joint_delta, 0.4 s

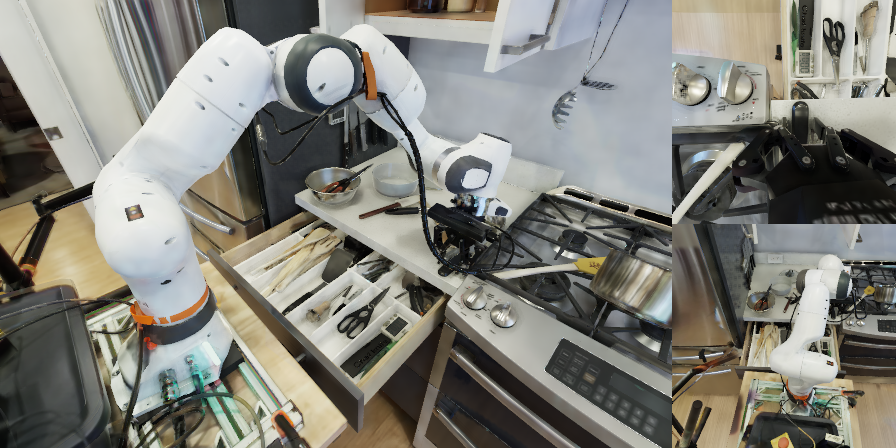R joints -8 47 -11 -90 6 125 -22, 609 -200 19, -21 -1 -98, -4 100 0, 46. Camera -37 -506 632, 52 62 -58, 76 -65 -2

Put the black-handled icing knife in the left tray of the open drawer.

R500500500498500501501460
